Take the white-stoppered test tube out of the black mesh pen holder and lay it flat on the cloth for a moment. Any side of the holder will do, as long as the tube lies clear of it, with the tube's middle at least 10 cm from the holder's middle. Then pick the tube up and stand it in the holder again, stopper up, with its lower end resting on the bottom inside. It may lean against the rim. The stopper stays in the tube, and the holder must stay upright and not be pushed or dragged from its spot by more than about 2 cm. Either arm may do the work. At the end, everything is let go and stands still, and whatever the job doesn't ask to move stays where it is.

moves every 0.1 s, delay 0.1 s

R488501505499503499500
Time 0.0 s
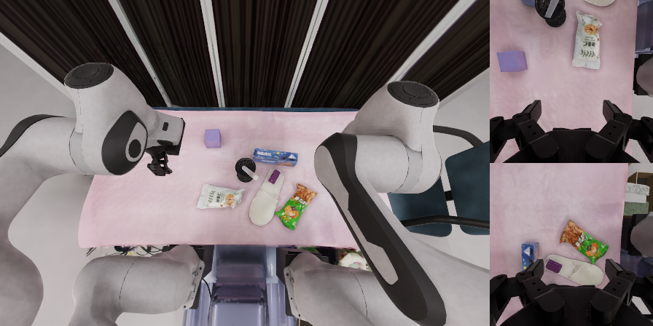C568 R564643298501600495495496400085e558555183 L441639309501600501493501400085e433555191

R475502511499506498500
R453505520498511495500
R434508529496515494500
R421512535495519493500
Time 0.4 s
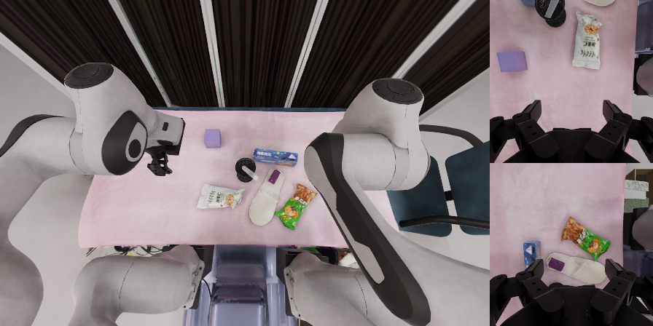C568 R558643300504600496488496401085e557554186 L441639309501600501493501400085e433555191

R415515539493521492500
R415518540492524492500
R416520541491527492500
R419523538490530491500
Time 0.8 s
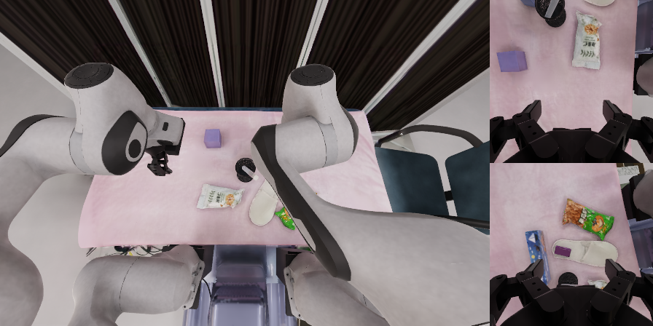C568 R534645309512599492468496405085e553549202 L441639309501600501493501400085e433555191

R424524535489532490500
R435527530489533488500
R443529527489534486500
R457530520489533486500
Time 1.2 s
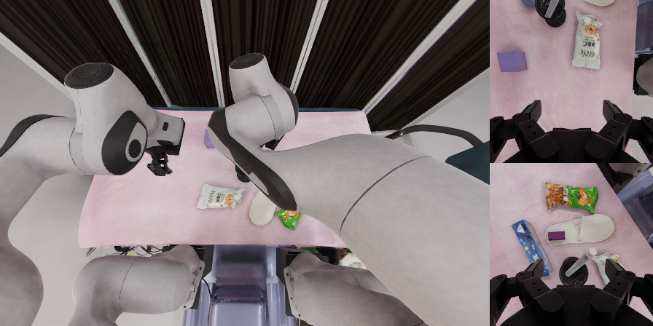C568 R512651317517597480440494420085e550548227 L441639309501600501493501400085e433555191

R466530515490532486500
R478527509491527488500
R487523504492524489500
R494516501494518491500
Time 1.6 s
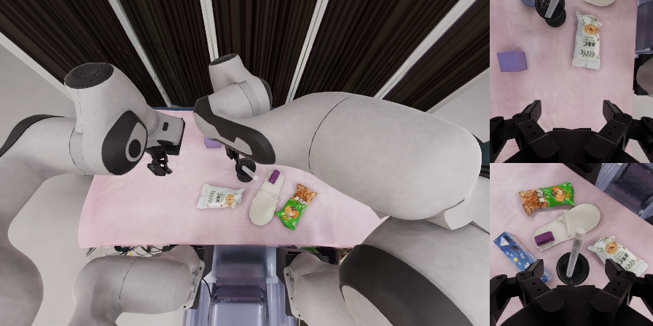C568 R503660319519592466418496443085e549553247 L441639309501600501493501400085e433555191

R498511500496514492500
R500506501497508494500
R500502501498505496500
R500501501499502497500
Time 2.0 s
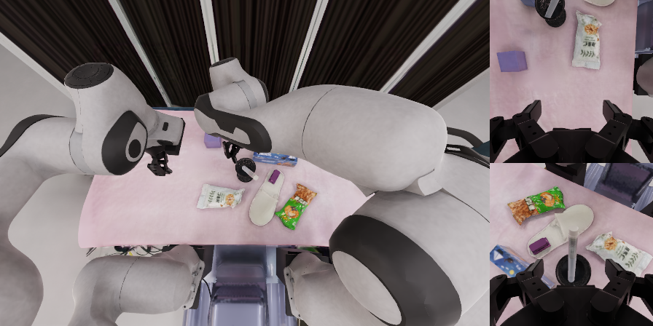C568 R502663319519590460411498454085e549555253 L441639309501600501493501400085e433555191

R501500501499501497500
R501500501499501497500
hold
hold
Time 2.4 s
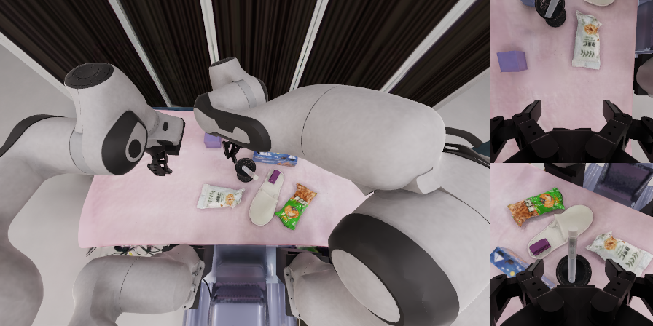C568 R502663319519589460411499455085e549556254 L441639309501600501493501400085e433555191

R500502501
R500502501
hold
hold
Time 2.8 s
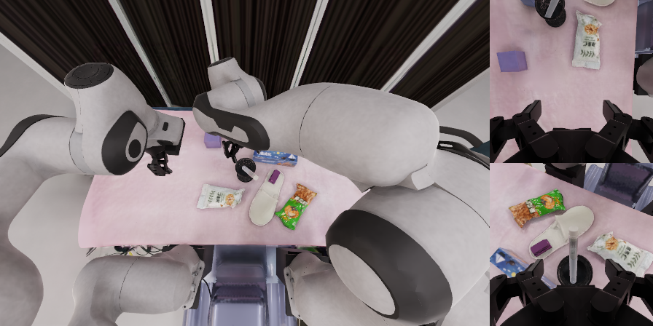C568 R502664319521589459410500456085e548556255 L441639309501600501493501400085e433555191

hold
hold
hold
R502506497500500500467
R504513494500500500467
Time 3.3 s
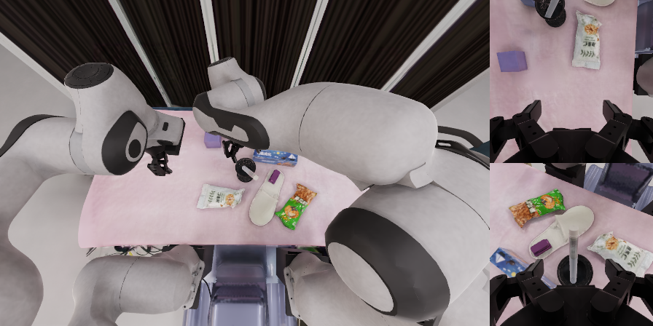C568 R502664320521589459410500456083e548556255 L441639309501600501493501400085e433555191

R507525489500501500470
R509537485500501500479
R510544482501502501489
R510546481
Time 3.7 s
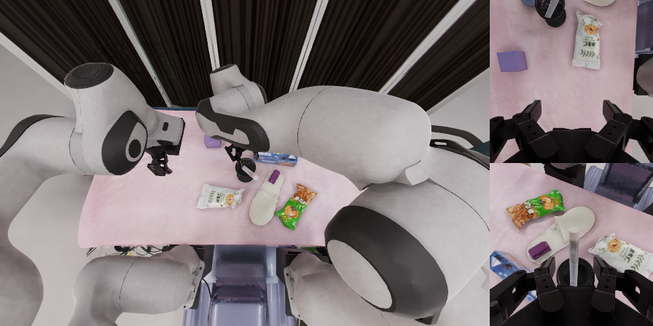C568 R503669317521588457410500456053e548557256 L441639309501600501493501400085e433555191

R509541482
R508535484
R506526488502500501490
R505520492502500501490
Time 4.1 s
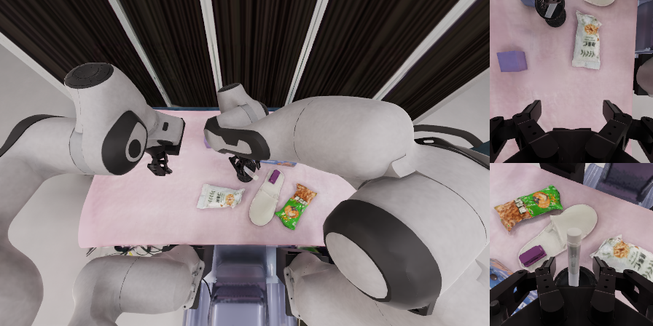C568 R505680312520588456410500457051e548557257 L441639309501600501493501400085e433555191

R503513495503500501493
R502508498
R502506499
R502504499
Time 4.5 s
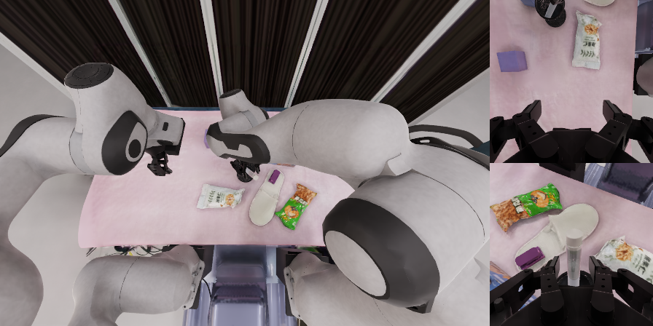C568 R506683311520588456410500457042e548558257 L441639309501600501493501400085e433555191

R502504499
R502504499
R503503499
R503501498
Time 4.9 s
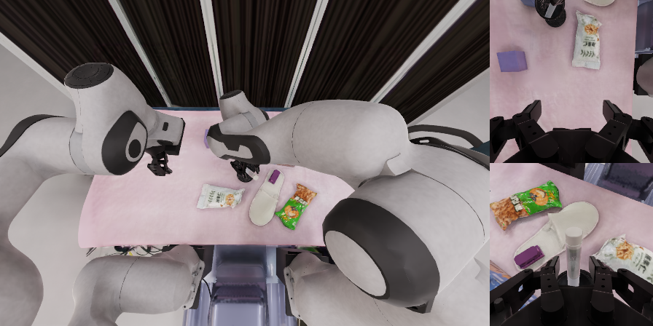C568 R506684311520588457410500457042e548558257 L441639309501600501493501400085e433555191

R502499499
R501497499
R501497500
hold
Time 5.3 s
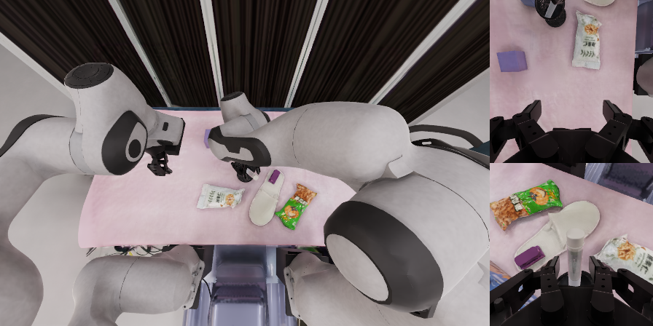C568 R506684310520589459410500457042e548557256 L441639309501600501493501400085e433555191

hold
hold
hold
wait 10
R499501500499500500460
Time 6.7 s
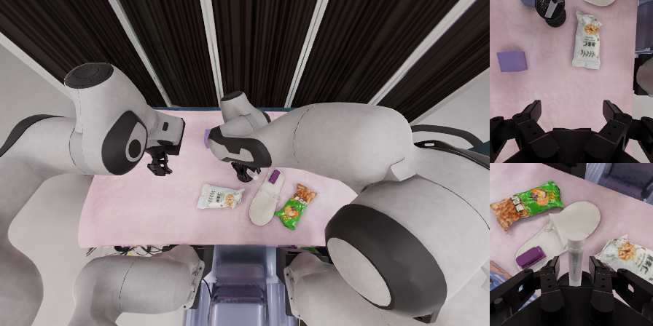C568 R507684310520589459410500457042e549557256 L441639309501600501493501400085e433555191

R499501501499500500460
R499500501499500500461
R499499501499500500470
R499499502500500500480
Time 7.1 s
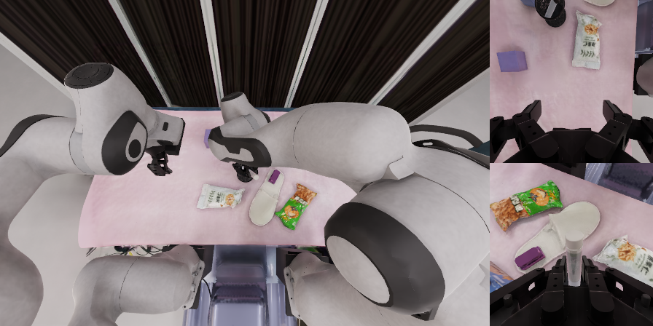C568 R507685310520589458410500457020e548557256 L441639309501600501493501400085e433555191

R499499501500500500481
R499499501500500500481
R499499501500500500481
R500499500
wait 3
R502489496
R503479492
R504462487
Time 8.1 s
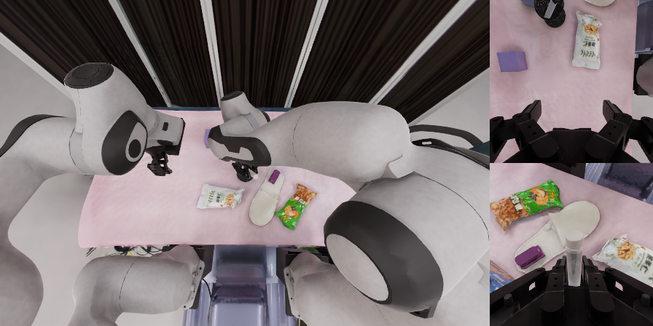C568 R506684311520589458410500457019e549557256 L441639309501600501493501400085e433555191

R505447483
R511431478503497504490
R517422474505493507490
R526422481509488511490
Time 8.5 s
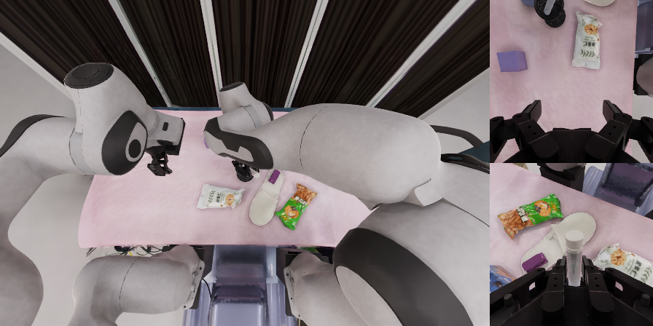C568 R507671308519588458410499456019e549553247 L441639309501600501493501400085e433555191

R534427489512484514490
R536458514514482516490
R534487535514481518490
R529517552513481519490
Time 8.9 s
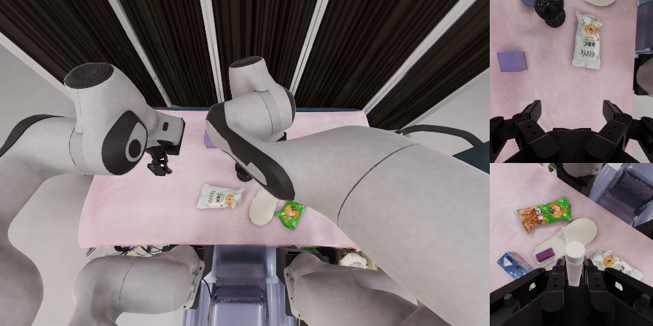C568 R514650310514595470419494442019e551548227 L441639309501600501493501400085e433555191

R524536561512480520490
R519544565511480519490
R515545567511480519490
R511543569512480519490
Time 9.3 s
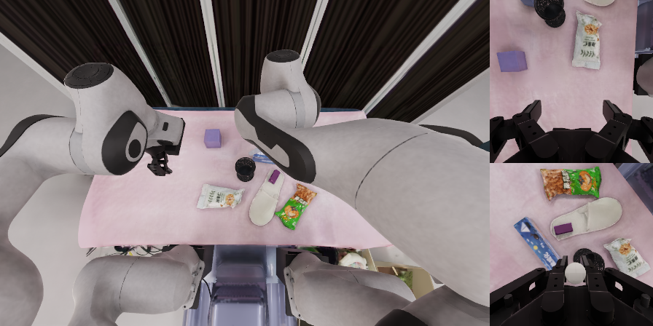C568 R522657328500599485434489426019e553548231 L441639309501600501493501400085e433555191

R509540571512480519490
R506538575512480519490
R504538578512480518490
R502544578512481517490
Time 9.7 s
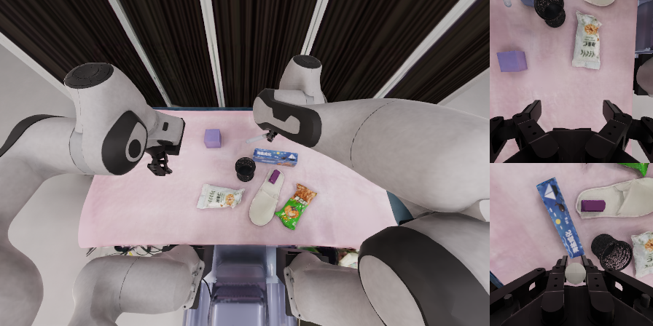C568 R526669347484599495452488413019e556552246 L441639309501600501493501400085e433555191

R501550577512482517490
R500560571512483517490
R499568565511484516490
R497568554510486515490
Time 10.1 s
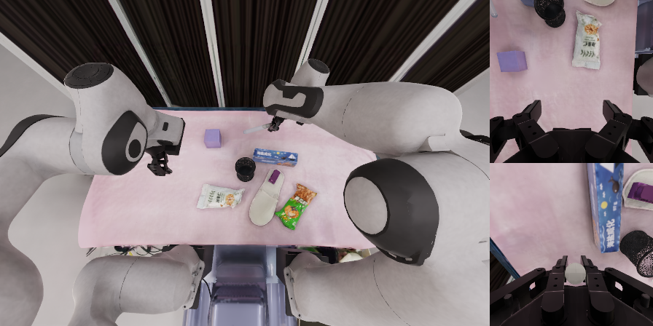C568 R528686368468595501472492404019e561564267 L441639309501600501493501400085e433555191

R495566546510488513490
R493553537509490511490
R493542531508493509490
R493530524506495507490
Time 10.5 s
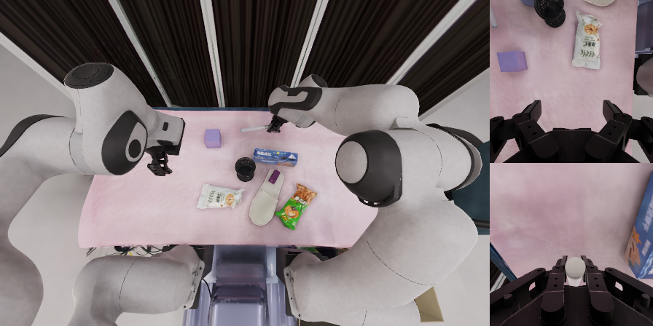C568 R528705378459591502484495401019e567577282 L441639309501600501493501400085e433555191

R494523520506496506490
R494517516505497505490
R495513514505498504490
R496510512504499503490
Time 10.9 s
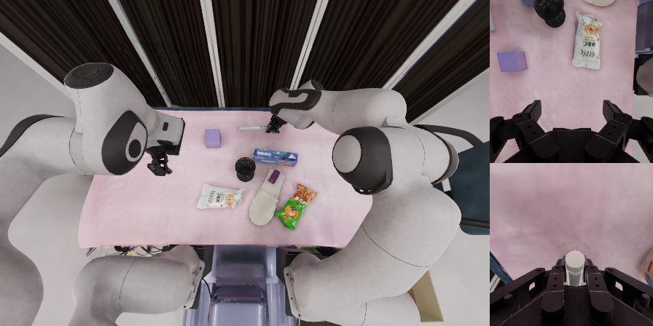C568 R528711381456590503488497401019e569583286 L441639309501600501493501400085e433555191

R496508510504500503490
R497506509503501502490
R497505508503501502490
R497503507503501502490
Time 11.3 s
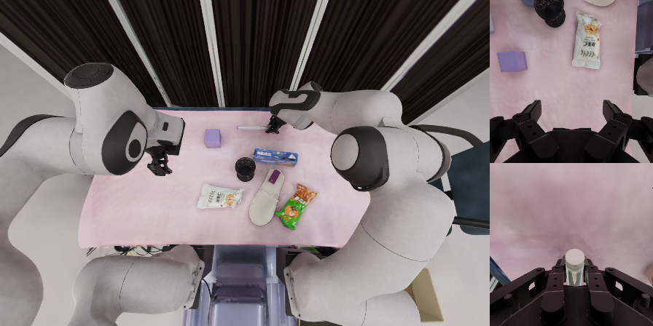C568 R528713382455589503489497401019e569586288 L441639309501600501493501400085e433555191

R497502507503501502490
R497500506503500501490
R497500506503500501490
R498500505503500501490
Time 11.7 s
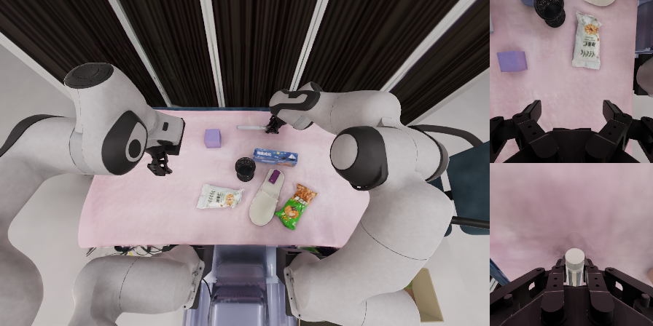C568 R527714382454589503488497401019e569587288 L441639309501600501493501400085e433555191

R498499505503500501490
R498499505503500501490
R498499503
R499499502
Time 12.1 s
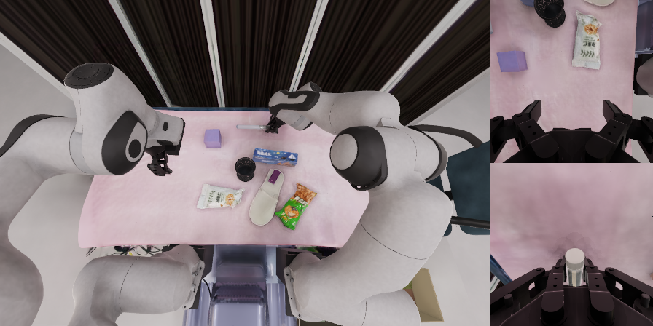C568 R527714383454589505489499401019e570587288 L441639309501600501493501400085e433555191

hold
hold
hold
hold
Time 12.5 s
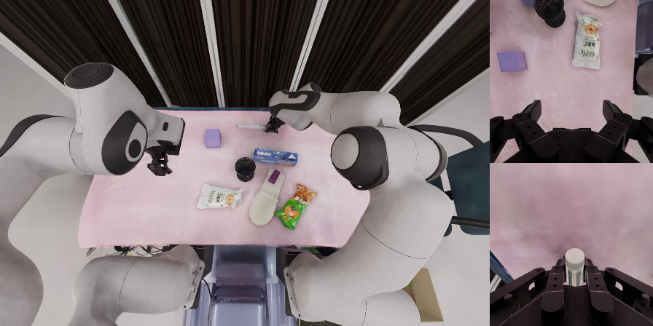C568 R527714384454588505488500401019e570587289 L441639309501600501493501400085e433555191

hold
R500500500500500500514
R501500500500500500505
R501500500500500500514
R501501500500500500507
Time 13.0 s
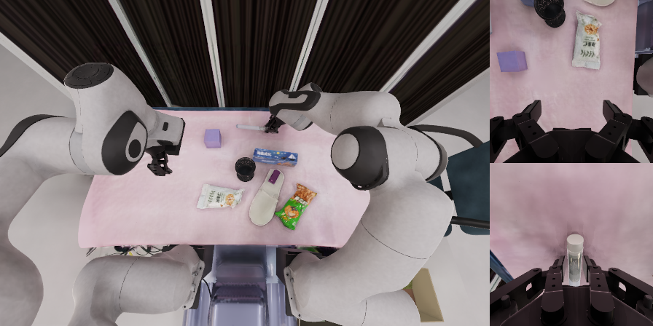C568 R527714384453588506488500401026e570587289 L441639309501600501493501400085e433555191

R501501500500500500507
hold
hold
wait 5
R503495500500500500519
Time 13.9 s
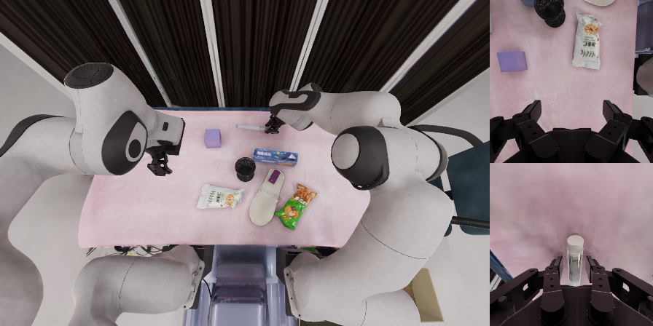C568 R527714384453588506488500401033e570588289 L441639309501600501493501400085e433555191

R505490500500500500519
R509483499500500500516
R512476498500500500507
R512473496
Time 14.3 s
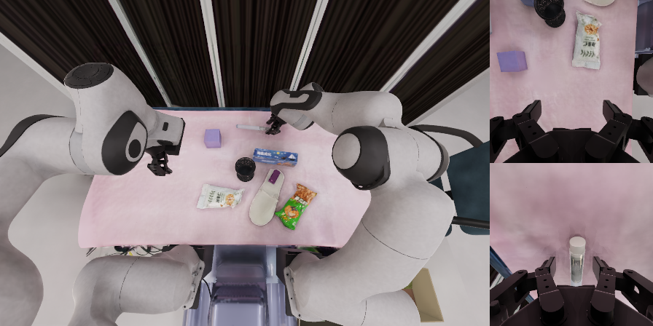C568 R528713385453588507488501401052e571587288 L441639309501600501493501400085e433555191

R510472493
R506479490
R503485488
R500491487497499500500
